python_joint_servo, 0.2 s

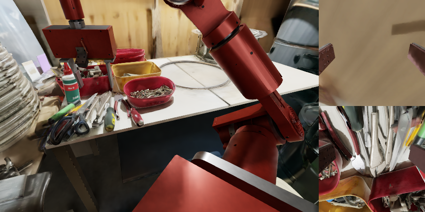R joints 46 104 -65 -33 -15 -100 78, 516 -294 114, 8 -10 -99, 81 58 1, 94. L joints -46 36 -4 -84 60 -132 -42, 312 478 94, -1 -2 -100, 1 100 -2, 94. Torso joints 360. Base. Head -54 34. Camera 82 -46 329, 48 -67 -56, -81 -58 0
right.servo_j([0.803, 1.810, -1.143, -0.569, -0.261, -1.752, 1.363])
right.gripper.move(0.094)
left.servo_j([-0.801, 0.632, -0.069, -1.460, 1.050, -2.296, -0.738])
left.gripper.move(0.094)
torso.move(0.360)
base.move(0.000, 0.000, 0.000)
head.move(-0.950, 0.598)

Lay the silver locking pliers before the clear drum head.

right.servo_j([0.729, 1.794, -1.142, -0.571, -0.301, -1.679, 1.363])
head.move(-0.948, 0.598)
